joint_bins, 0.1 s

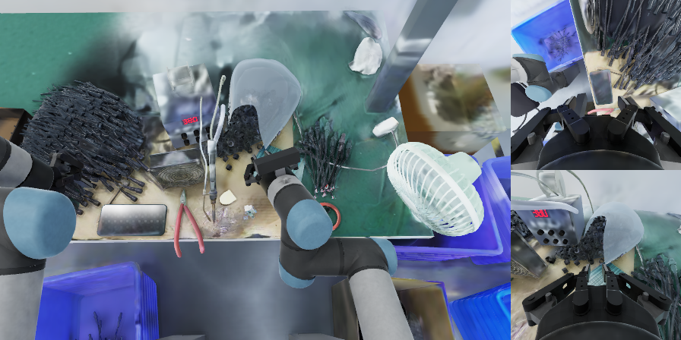R joints -181 -104 131 -170 -73 -13, 499 -57 51, 77 27 -58, 34 -94 0, 26. L joints -184 -108 90 -71 -100 -84, 343 315 156, -4 -17 -98, 98 -17 -1, 85. Camera 142 -37 748, 42 0 -91, -1 -100 0

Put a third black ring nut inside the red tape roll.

130 130 126 128 127 129 76 128 128 128 128 128 128 255
